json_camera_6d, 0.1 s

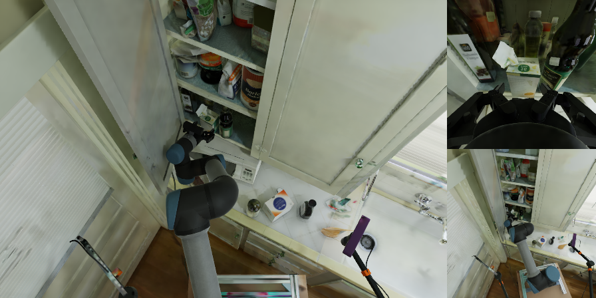R -93 -108 1501, 39 -47 79, 89 40 -20, 85. Camera 1729, 0 -45 -89
{"arm": {"position": [-0.093, -0.108, 1.501], "rotation": [0.225, -0.786, -0.575, 0.894, 0.402, -0.199], "gripper": 0.085}}

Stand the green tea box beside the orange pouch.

{"arm": {"position": [-0.077, -0.133, 1.513], "rotation": [0.233, -0.783, -0.576, 0.885, 0.416, -0.207], "gripper": 0.085}}
